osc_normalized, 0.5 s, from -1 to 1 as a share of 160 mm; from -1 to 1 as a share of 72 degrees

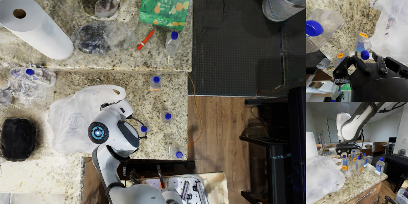R 548 199 166, 33 -9 -94, 27 96 0, 60. Camera 449 68 1091, 11 -3 -99, -9 -100 2

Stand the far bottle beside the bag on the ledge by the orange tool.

[0.005, 0.005, 0.003, 0.001, 0.000, 0.002, 1.00]
